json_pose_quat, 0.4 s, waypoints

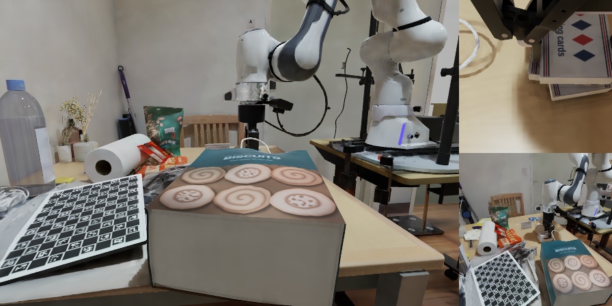R 534 125 50, 0 1 -100, -14 -99 -1, 65. Camera 694 808 230, -14 -97 -21, -99 14 -1
{"arm": {"position": [0.534, 0.125, 0.050], "rotation": [0.004, -0.997, 0.071, 0.000], "gripper": 0.065}}

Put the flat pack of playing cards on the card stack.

{"arm": {"position": [0.536, 0.125, 0.047], "rotation": [0.002, -0.998, 0.067, 0.000], "gripper": 0.025}}
